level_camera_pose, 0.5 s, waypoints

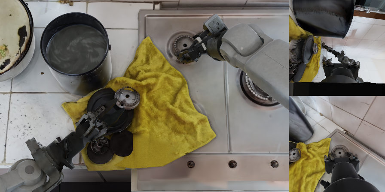R 117 1199 526, -36 86 35, 71 1 70, 74. L -61 1047 304, 76 -12 64, -14 -99 -2, 89. Camera 1222, 0 95 30, 100 0 0
R529800382464586535571501570074 L485762326576488564486401498089

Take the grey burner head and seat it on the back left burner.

R529800382464586536571500570034
